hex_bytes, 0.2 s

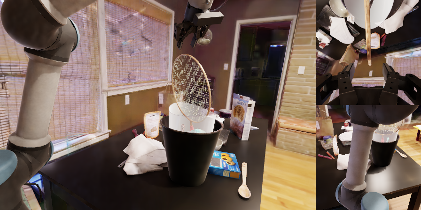R 110 -80 733, -11 72 68, -92 18 -34, 50. Camera 523, 1 22 98, 100 -3 0

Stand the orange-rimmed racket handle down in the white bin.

7CA7FF7BD80080080069A
